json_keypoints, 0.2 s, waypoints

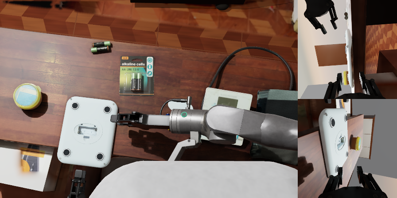R 265 122 66, 8 94 -34, 2 34 94, 30. L 133 217 11, 100 -8 -1, -1 0 -100, 38. Camera 116 43 878, 25 1 -97, 3 -100 0
{"right": {"points": [256.0, 9.3, 107.5, 264.5, 113.0, 42.7, 265.7, 130.2, 90.0]}, "left": {"points": [13.2, 226.6, 11.2, 132.6, 216.7, -18.6, 132.9, 216.6, 39.7]}}

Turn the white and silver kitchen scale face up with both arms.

{"right": {"points": [256.0, 9.3, 107.6, 264.6, 112.9, 42.6, 265.6, 130.3, 90.2]}, "left": {"points": [27.1, 225.9, 11.1, 146.6, 216.0, -18.7, 146.8, 215.9, 39.8]}}
